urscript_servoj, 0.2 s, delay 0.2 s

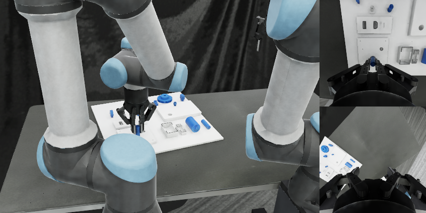R joints -204 -117 117 -89 -90 18, 323 -246 307, -1 0 -100, -67 -74 1, 85. L joints -212 -92 141 -139 -90 -40, 363 180 60, 1 0 -100, 14 -99 0, 15. Camera -603 313 661, 86 -19 -47, -21 -98 0
servoj([-3.5565, -2.0495, 2.0379, -1.5460, -1.5696, 0.3179]) # right
rq_move(0) # right
servoj([-3.6969, -1.6096, 2.4582, -2.4285, -1.5725, -0.6985]) # left
rq_move(210) # left

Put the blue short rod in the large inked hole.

servoj([-3.6988, -1.6186, 2.4519, -2.4070, -1.5723, -0.6990]) # left
rq_move(255) # left
